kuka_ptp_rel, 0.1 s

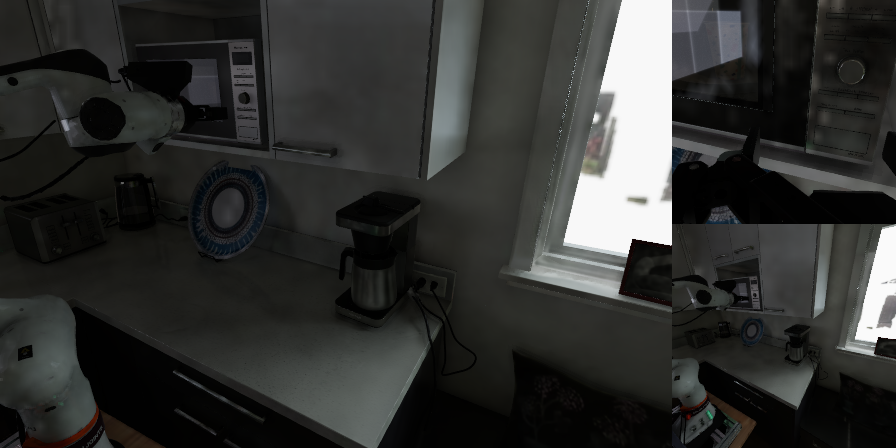R joints -30 -54 15 -138 92 143 101, 471 10 624, 96 29 -5, 29 -96 0, 87. Camera -237 -726 712, 82 44 -37, 47 -88 0

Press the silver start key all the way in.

END
